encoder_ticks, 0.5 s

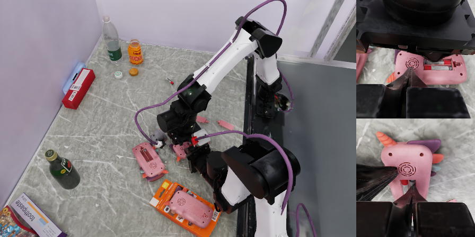R joints 45 118 84 -50 0 2, 262 -39 33, 8 8 -99, 68 -73 0, 0. L joints -48 114 20 81 -1 -1, 267 7 39, 67 -71 -21, -73 -68 1, 0. Camera 216 461 850, 10 -58 -81, -98 -19 1
2561,3390,3007,1480,2045,2073,0,1497,3346,2274,2970,2033,2042,0

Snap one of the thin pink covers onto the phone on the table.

2516,3253,2899,1512,2096,2314,0,1497,3337,2276,2943,2035,2042,0
